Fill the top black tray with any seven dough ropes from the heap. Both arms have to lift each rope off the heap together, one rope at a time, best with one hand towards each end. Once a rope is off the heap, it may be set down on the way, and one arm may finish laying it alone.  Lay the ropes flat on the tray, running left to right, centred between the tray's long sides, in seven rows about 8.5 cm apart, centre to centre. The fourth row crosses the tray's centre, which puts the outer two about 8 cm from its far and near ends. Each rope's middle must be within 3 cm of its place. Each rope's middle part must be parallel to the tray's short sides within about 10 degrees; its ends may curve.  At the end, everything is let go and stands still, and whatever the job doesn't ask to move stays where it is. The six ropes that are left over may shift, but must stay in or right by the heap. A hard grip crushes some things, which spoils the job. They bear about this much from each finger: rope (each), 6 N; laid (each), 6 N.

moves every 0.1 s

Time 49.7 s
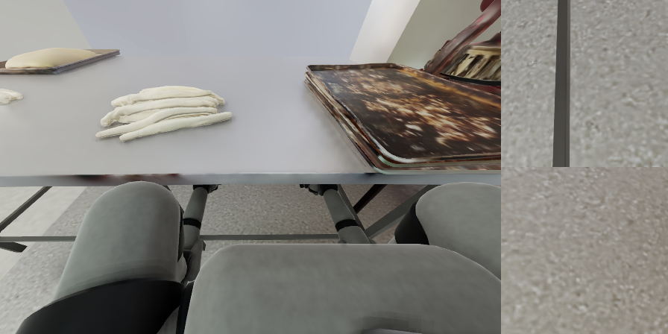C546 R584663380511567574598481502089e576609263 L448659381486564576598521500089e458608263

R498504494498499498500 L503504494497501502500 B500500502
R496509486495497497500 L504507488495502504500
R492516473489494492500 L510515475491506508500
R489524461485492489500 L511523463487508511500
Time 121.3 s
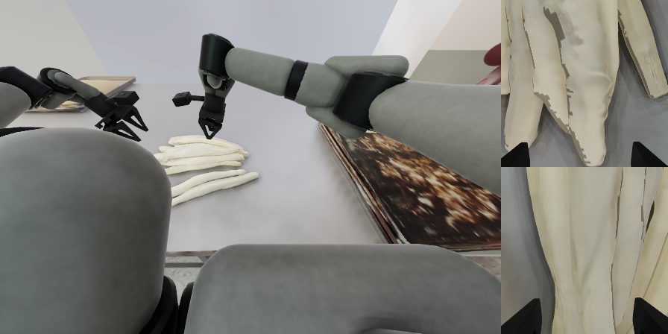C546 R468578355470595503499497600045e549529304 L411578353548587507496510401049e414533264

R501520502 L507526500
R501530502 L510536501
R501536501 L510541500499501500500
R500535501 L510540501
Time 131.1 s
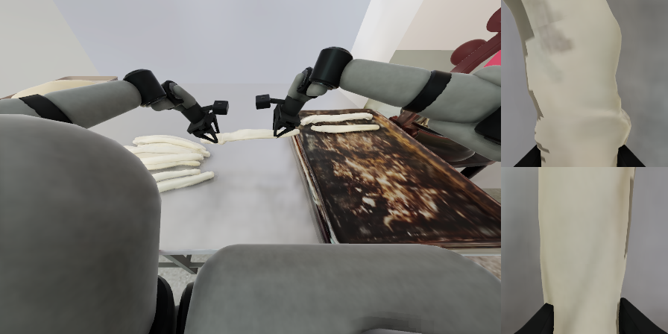C546 R527580360468594512501487599029e599528288 L476585359545588510493515401033e420531270

R574501507502502501500 L572496510504502501500
R574502507502503500500 L573496510504503501500
R574502507502503500500 L573495511504503501500e529519539
R574502507502502501500 L573496511504502500500e534519539
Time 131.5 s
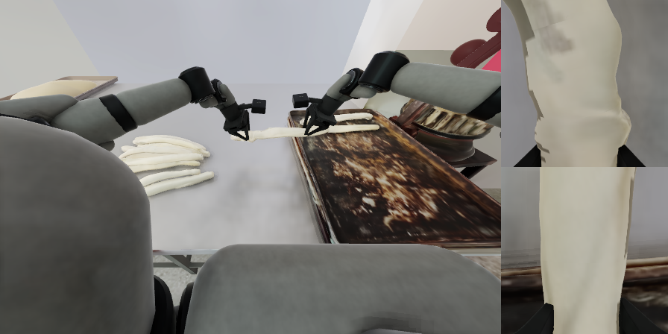C546 R555580363467593517502483599029e611526275 L503584363543589513491519402033e430537284

R575503507502502501500 L574496510503502499500
R575504506502503500500 L575496510503503500500
R573504506502503500500 L574496510504502501500
R573503506 L574495510504502500500
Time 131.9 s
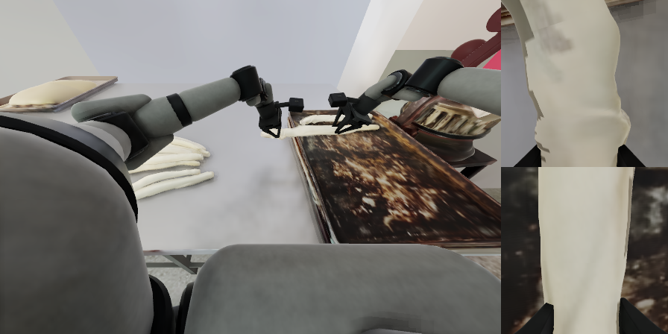C546 R583580366466592521504480598029e616526267 L532584367543589515489522403033e448541298

R573503506501502501500e508509492 L575495510504502500500
R572504506502502501500e507512497 L574496510504502500500
R571510504 L573498508503502501500
R569514503500502500500 L571501507503502501500
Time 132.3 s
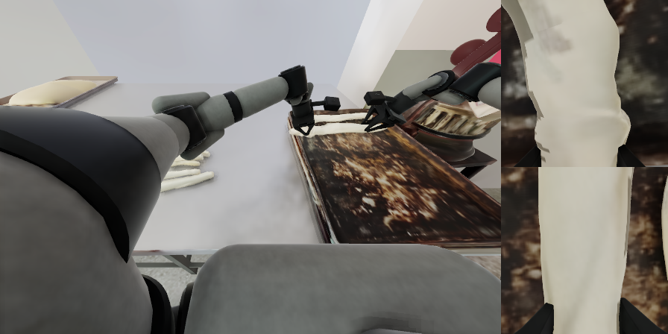C546 R611580369465590524506476597029e618530267 L560584371543589517486525404033e471542305

R561516504 L561505507503501500500
R551519503 L553509505
R536523502 L538515505
R525525501499500500500 L528517504501500500500
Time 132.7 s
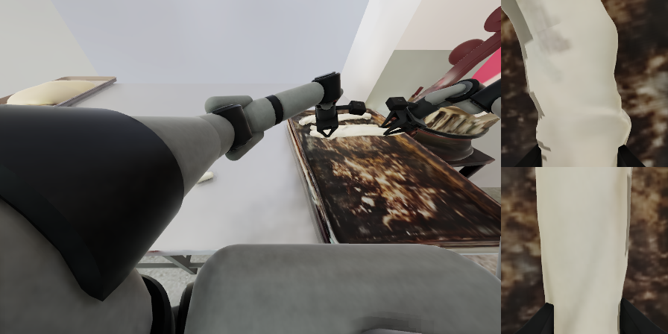C546 R631586371465590526508475597029e617537273 L579588372543588519485527405033e491542305

R512522500 L514516503
R506519499 L507514502
R503512499 L502510503
R502509498 L502506502
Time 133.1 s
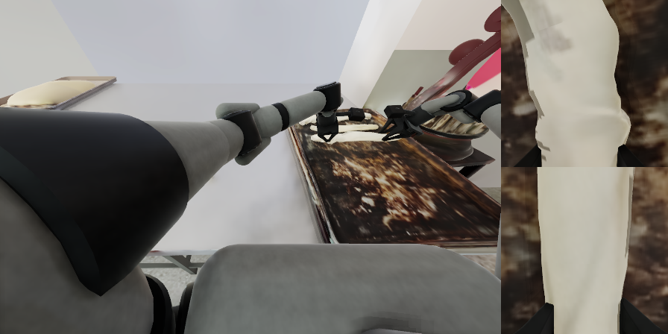C546 R633591372465590525508476597029e615541276 L581593373543589518486527405033e495544304

R502505498500500499516 L501502502501500500517
R502503498500500499516 L501501501501500500517
R502502499500500500509 L501501501501500500511
R502503498 L499501502
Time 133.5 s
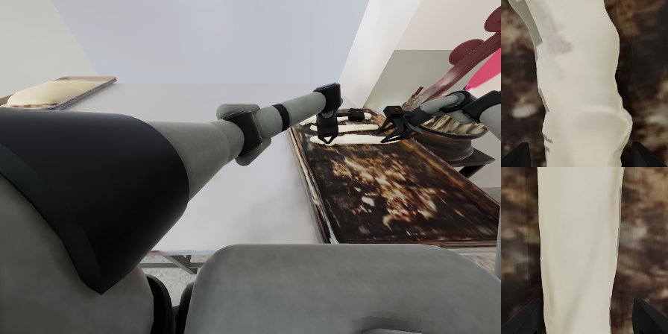C546 R632592372465590526507475597044e615541276 L581594373543588519486527405048e495544304

R502503498 L499500502
R503503497 L499500502
R503502498
R501502499
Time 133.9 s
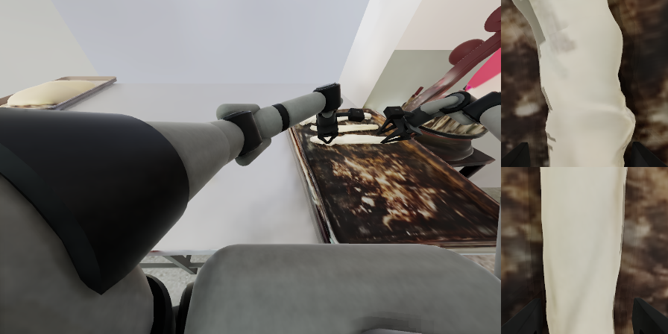C546 R633592372465590526507475597044e615541276 L581594374543588519486528405049e495544304

hold
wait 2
R500493498 L500493499
R500487497 L500487498
R495476495 L494479495
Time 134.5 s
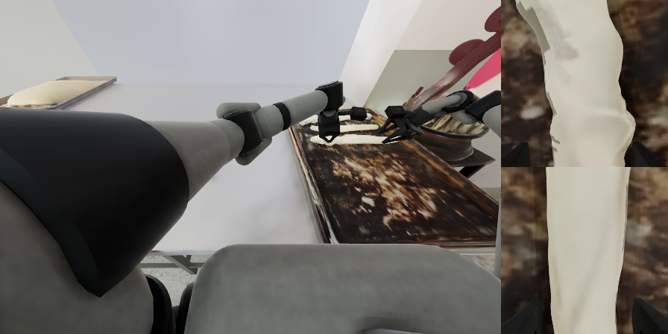C546 R633591371465590525507475597044e616541275 L582592373543588520485529405049e495544304

R491470493 L489471493
R477466494500501500500 L471474494
R467469493500501501500 L458479494497498501500
R450482493499500502500 L440491495496498501500
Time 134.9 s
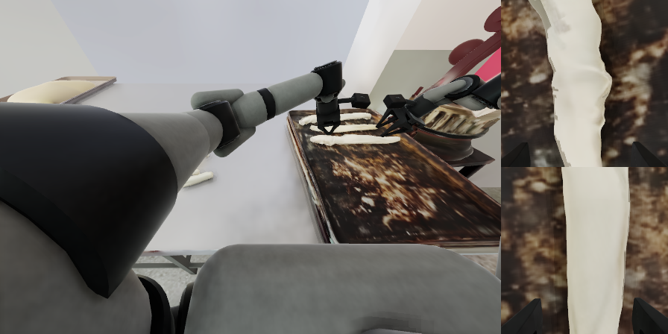C546 R623582368464590523507478597044e619532268 L576580369545587520485529406049e485540306

R442491493 L431499495496498501500
R436495493499500502500 L424504496496497501500
R435494493499499502500 L424506495495497501500
R436493493499500502500 L426505494495497500500
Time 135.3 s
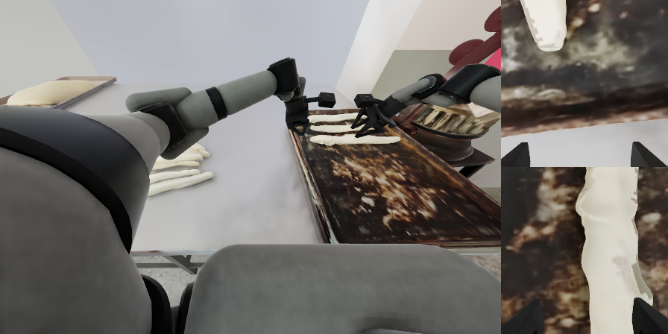C546 R595581364461590520507481598044e619527264 L546579366544588517486525404049e458540302

R433494494499499502500 L427502494496498500500
R432495494 L427503492496498500500
R429496494499498501500 L427503492496498500500
R428496493498497501500 L427503491496498500500
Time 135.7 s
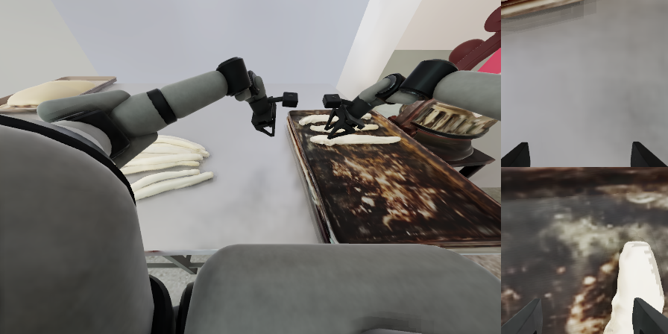C546 R569581362460590518506483598044e616526267 L519579363545588514487522403049e437538291

R429496494498497501500 L428503491495498500500
R428496493499497501500 L428503490495498500493
R428497493499496500500 L428503490496498501493
R428497492499496499500 L429503489496498501500
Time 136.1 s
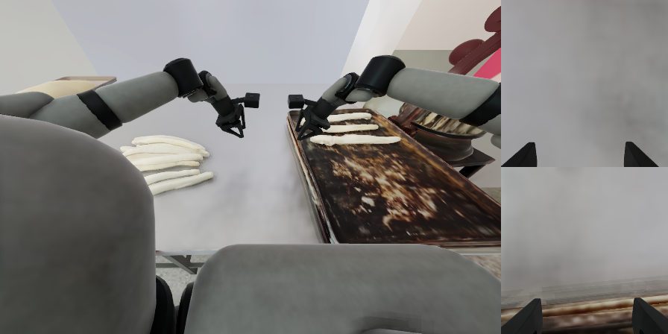C546 R541581359459590514503487599044e609530279 L492579360545588511488518402042e423534277

R428497493499495498500 L429503489495498500500e477491465
R428497492499495498500 L429503489495498500500e481492468
R428497492499495498500e459510536 L429506488495498500500
R430498494500495497500e454508534 L429506488495498500500
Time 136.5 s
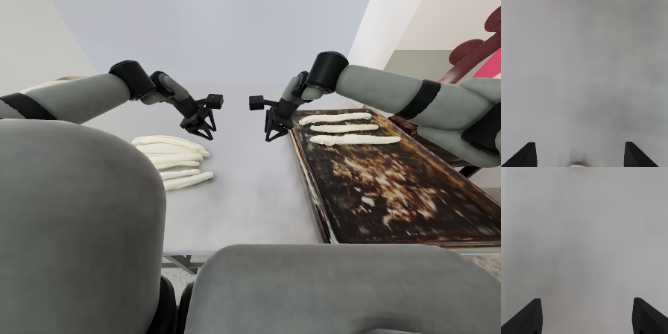C546 R513580357461592510497488599044e595533293 L466580356546588508488515402042e416531266

R429500491498494497500 L428504489495497500500
R429499490498494497500 L429501490495498500500
R429498491499494496500 L430502489495498500500
R429498490499494495500 L432503489496498499500
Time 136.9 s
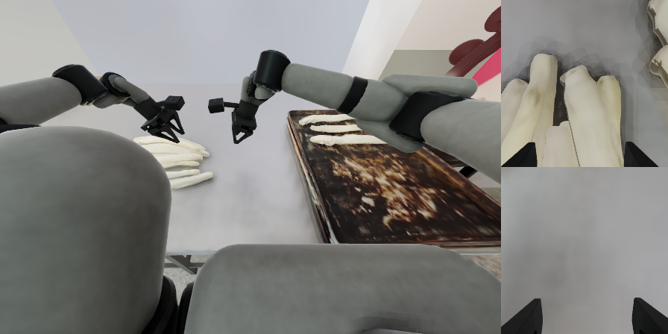C546 R486581354465593505490491599044e573534302 L438580353547588504490510401042e414529260

R429498489498494495500 L433503488496498499500
R437498490498495496500 L440502489496498499500
R445499491499495496500 L449502491496499499500
R461499492500496497500 L466501494
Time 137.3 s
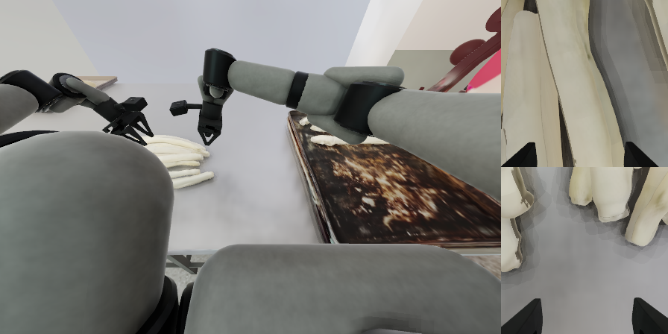C546 R465582352469595500485495599044e551531305 L416580350547588502492506401042e414531261

R473498494500497498500 L480502496
R487499496 L492502497
R497500500 L498500499
hold
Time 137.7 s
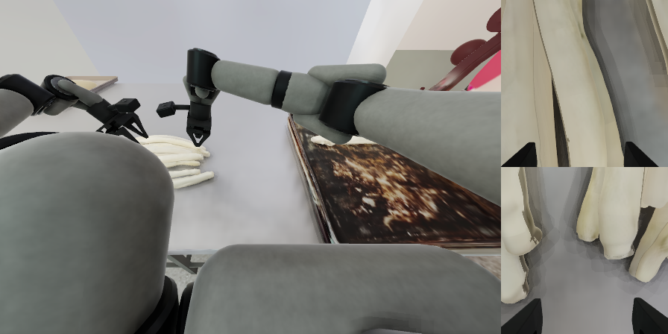C546 R457581350470595499482495598044e543530303 L412581349548588501492506400042e414533262

R502499502
R502499502
R502499502
hold
hold
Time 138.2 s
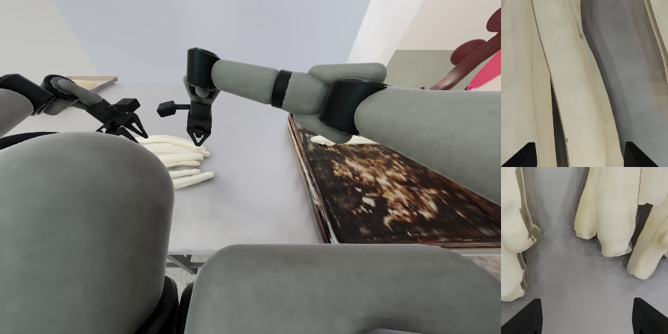C546 R458581350470595499482495598044e543530303 L411581349548588501492505400042e414533262

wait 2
B500505499
B500510500
B500514500
B500517500
B500518500
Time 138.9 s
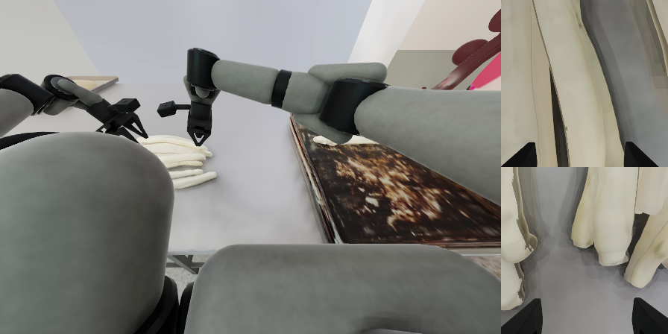C546 R458581350471596499482495598044e543530303 L412581349548588501492505400042e414533262

B500519500
B500519500
B500519500
B500519500
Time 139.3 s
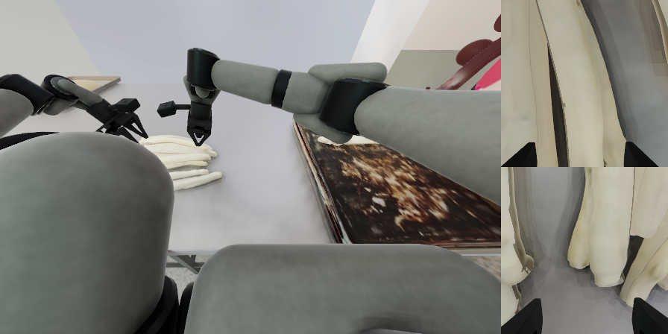C546 R458581350471596499482495598044e543530303 L411581349548588501492505400042e414533262

B500518500
B500518500
B500518500
B500518500
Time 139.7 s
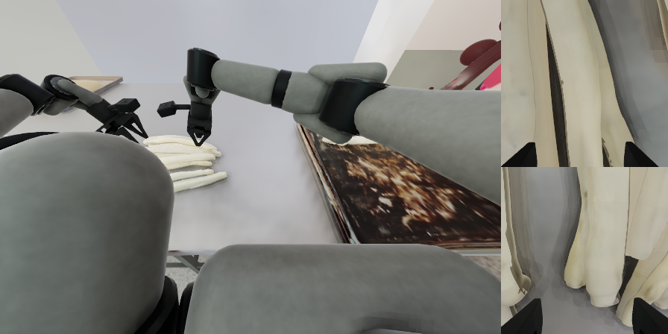C546 R458581350471596499482495598044e543530303 L411581349548588501492505400042e414533262

B499519500
B499519500
B500519500
B500519500
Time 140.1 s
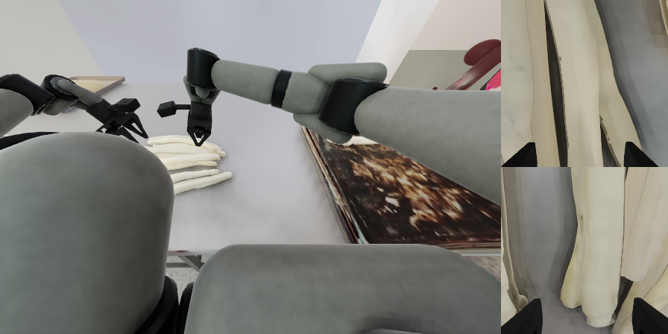C546 R458581350471596499482495598044e543530303 L411581349548588501492505400042e414533262

B500518500
B500518500
B500518500
B500518500
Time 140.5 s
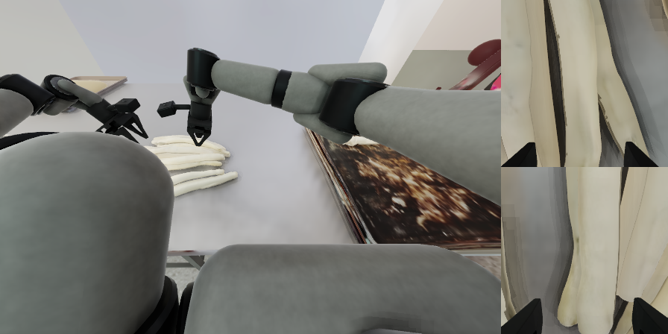C546 R458581350471596499482495598044e543530303 L411581349548588501492505400042e414533262

B500519500
B500519500
B499519500
B499519500
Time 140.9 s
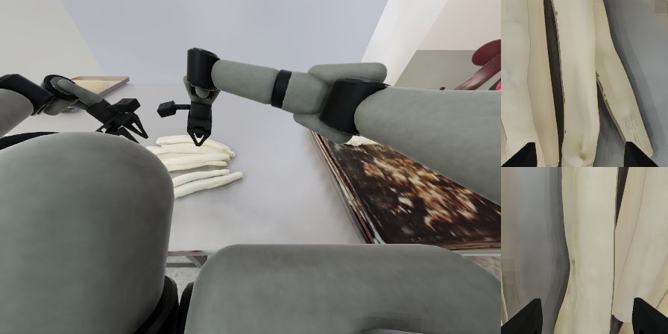C546 R458581350471596499482495598044e543530303 L411581349548588501492505400042e414533262

B499513500
B500508500
hold
hold
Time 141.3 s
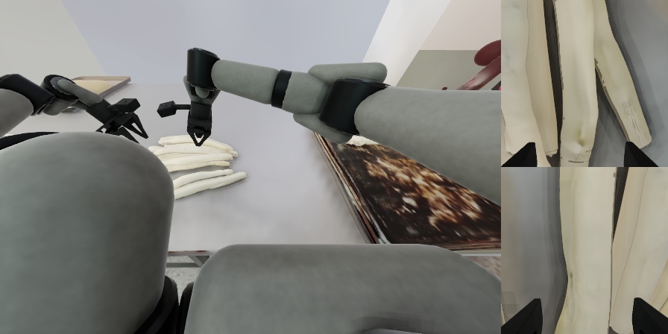C546 R458581350471596499482495598044e543530303 L411581349548588501492505400042e414533262

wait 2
R500505500 L502506500
R500510500 L504512501
R500520502 L508525501
R501530503 L513536502
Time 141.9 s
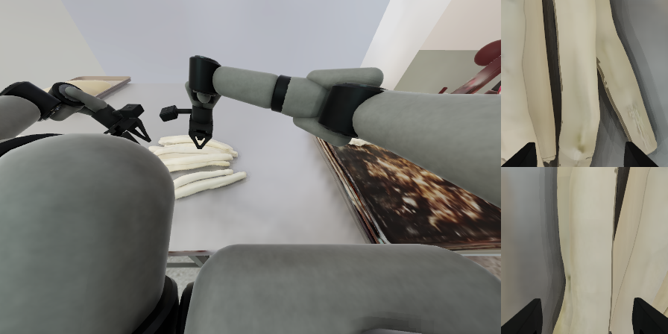C546 R458586351471596500481495598044e543533304 L412587349547588501493505400042e414535263

R501535502 L514542501499500500500
R500534503500501501500 L514541502
R499527502 L512532502
R499523501 L509525502
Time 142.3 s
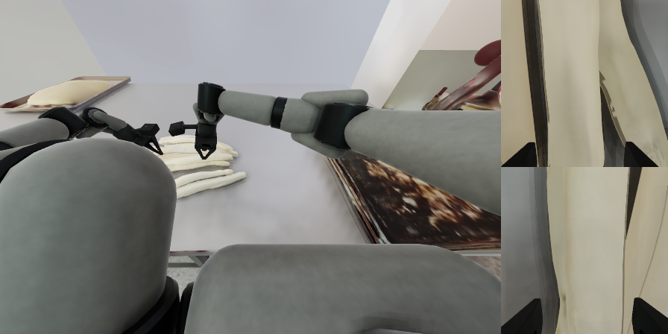C546 R459597352471596500482495598044e544539304 L416601349547588500493504400042e414540263

R499517501 L505518502e503504506
R499515501 L504514503e504502507
R499511501 L501509503
R499508501 L502506502
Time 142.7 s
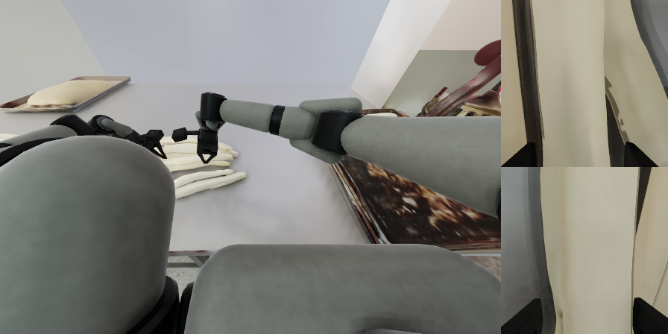C546 R459603352471596500482495598044e543542305 L417607350547588500492504400042e414541265

R499504501 L502504501
R499502500 L502503501
L501502500
L501502500
L501502500
L501502500
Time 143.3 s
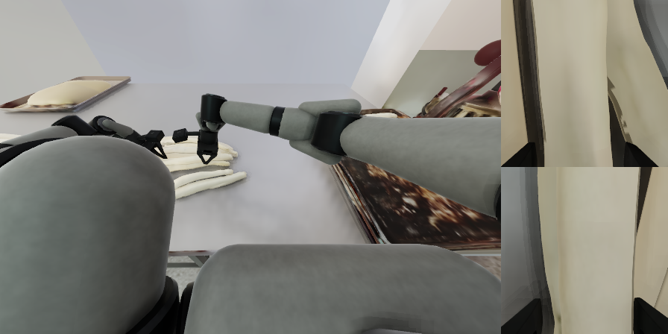C546 R459604352471596500482495598044e543543304 L417607350547588500492504400042e414542265

hold
hold
hold
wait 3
R499499502500500500485 L501499500500500500484
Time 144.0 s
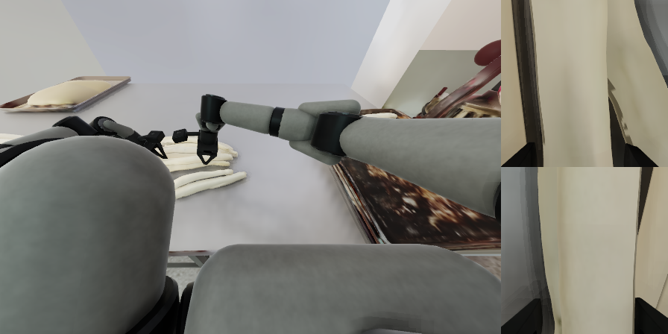C546 R458604352470596500482494598041e543543304 L418608350547588500492504400038e415542265

R499499504500500500485 L500499501500500500484
R500499503499500501492 L500498501500500500491
R500499502 L500498500
R500496501 L500496500
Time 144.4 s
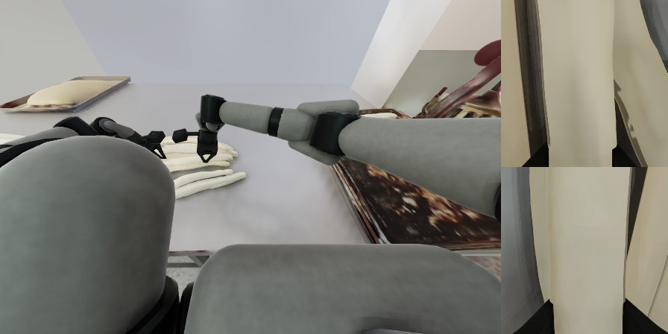C546 R458605353470596500482494598030e543543304 L418608350548588501493505400027e415542265

R501494501 L500493500
R501484500 L500483499
R502474499 L500473498
R502462496 L503462497
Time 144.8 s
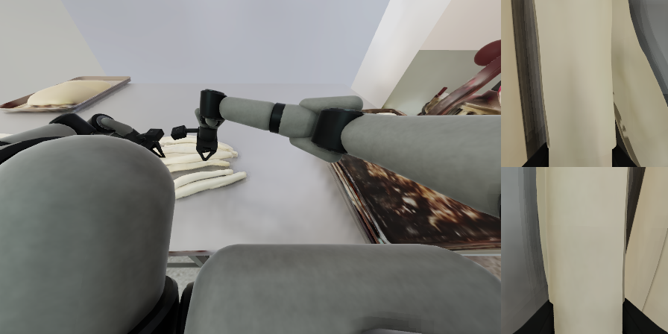C546 R458601352470596499482495598030e543541304 L418605349548588499493503400027e414540265

R503456495 L504456496
R503464495 L503463496
R503474496 L502473497
R502487497 L501486497
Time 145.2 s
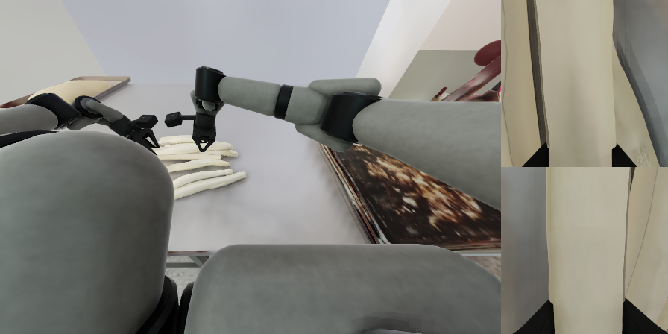C546 R459589351470595500481494598030e546535304 L419592348547588500492504400027e414533261

R502493499 L502493499
R501495499 L501495500
R500495499 L501495501
R500495499 L500495501
R500495499 L500495501
R500495500 L500496500
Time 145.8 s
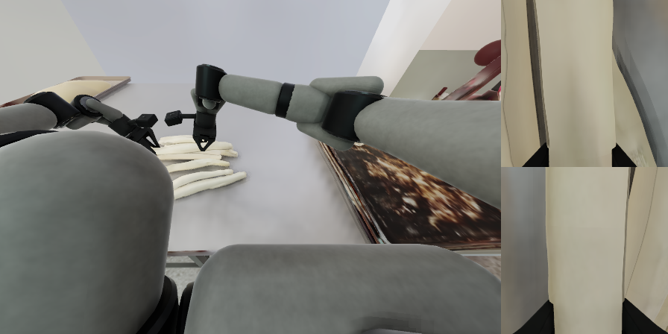C546 R460588350470595500482495598030e546534304 L419592348548588500492504400027e414532261

R500497500 L500497500
L500498500
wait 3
B500496500
B500491500
B500487500
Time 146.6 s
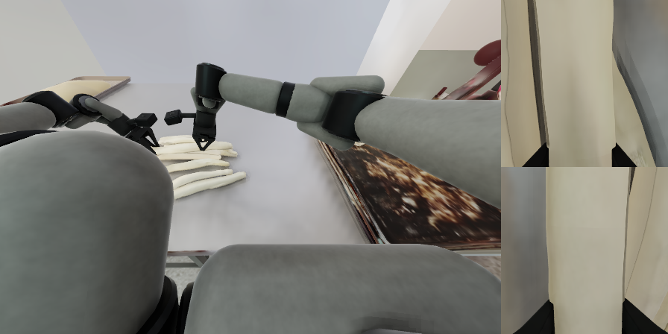C546 R460588350470595500482495598030e546534304 L419591348548588500493504400027e414532260

B500483500
B500482500
B500482500
B500482500
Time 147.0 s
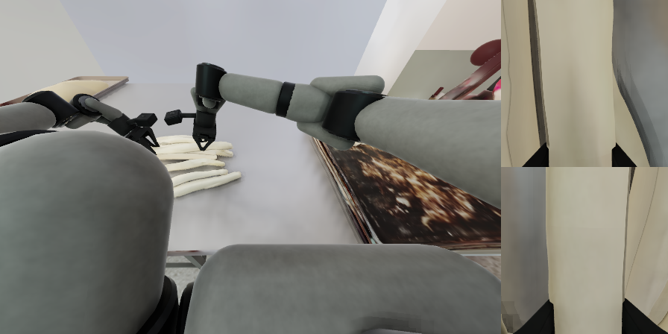C546 R460588350470595499482495598030e546534304 L419591348548588500492504400027e414532260

B500482500
B500482500
B500482500
B500482500
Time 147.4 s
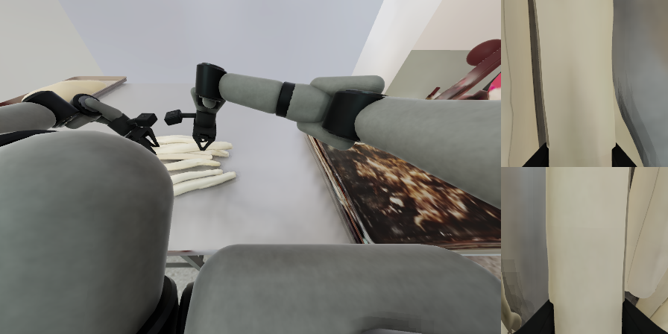C546 R460588350470595499482495598030e546534304 L419591348548588500492504400027e414532260

B500482500
B500482500
B500486500
B500491500
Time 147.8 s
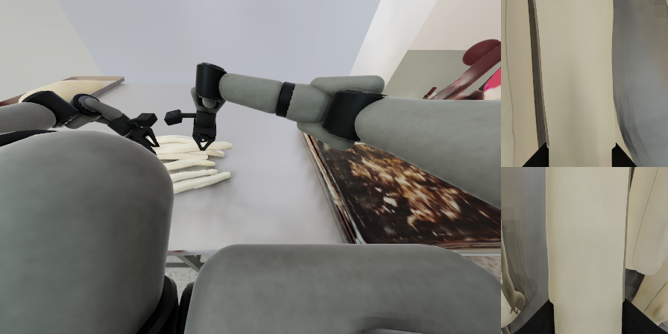C546 R460588350470595499482495598030e546534304 L420591348548588500492504400027e413532260

hold
hold
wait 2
R506497500 L506497500
R512495500 L513494501
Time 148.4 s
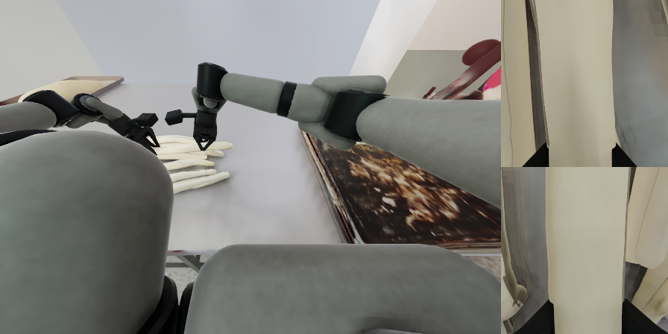C546 R461587350469595499481495598030e549534305 L421591347547588499492503400027e414531260

R526491501501501500500 L526490501
R536489502 L536488503
R551488504502502500500 L551486503502501500500
R561489505503502500500 L560486504503501500500
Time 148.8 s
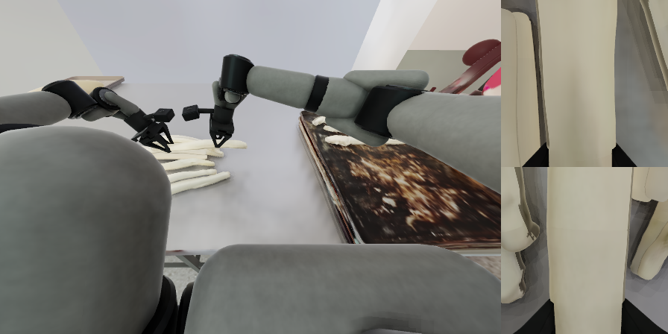C546 R477583350469595500482494598030e563532304 L436587348547589500493504400027e414527258

R569492505502502500500 L568488504503502500500
R572494506503502500500 L569490504503502500500
R574497505502503501500 L571494504503502501500
R574499504502503501500 L571496504503502501500
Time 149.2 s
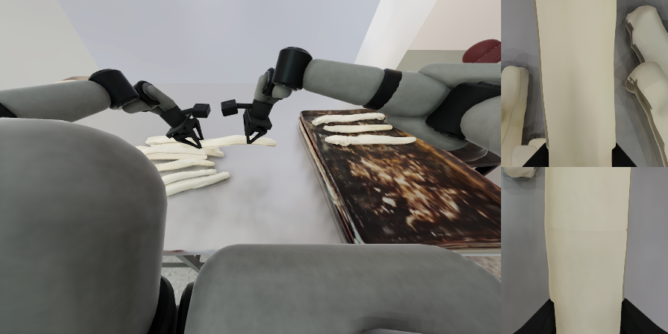C546 R504580351468595504483490598030e587529296 L464584349546589502492507401027e416527261

R575502504502503501500 L572497505503502500500
R575502504502503500500 L573496505503502500500
R576502504501503500500 L573496505503503501500
R575502503501503500500 L574495504503503501500
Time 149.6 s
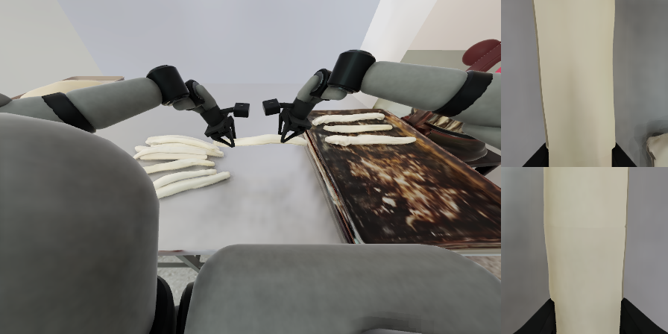C546 R532580352467594508485487598030e606526281 L492584351544589504491509401027e421532273

R576502502501503500500 L575496504503503500500
R576503501501502500500 L575496503503503500500e534520543
R575503501501502501500 L575495503503502500500e540518543
R574503501501503501500 L576497502
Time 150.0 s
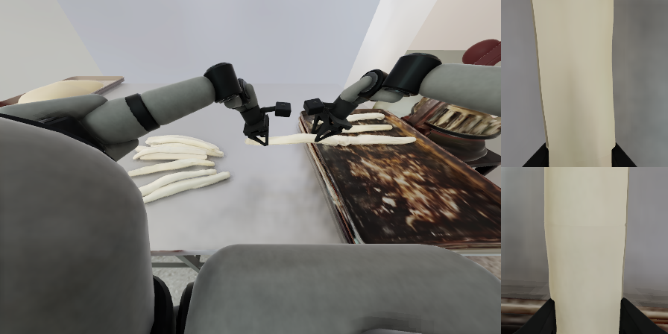C546 R557579353466593510485484598030e615523267 L516583352543590505489511401027e432538288

R575504501501503500500 L577497503502503500500
R574504500501503500500 L576495503503503500500
R574503500 L576494502503502500500
R574503500500502501500e507503489 L576495501503502500500
